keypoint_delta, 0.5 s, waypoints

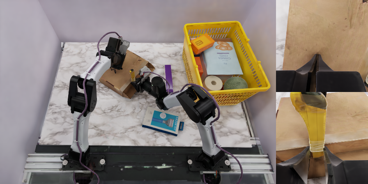R -23 917 568, -73 15 67, 68 3 74, 24. L -107 904 661, 22 81 55, 92 2 -39, 0. Camera 983, 0 88 48, 100 0 0

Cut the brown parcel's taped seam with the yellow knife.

R465487459518493522486490486 L499509496501505491501505491
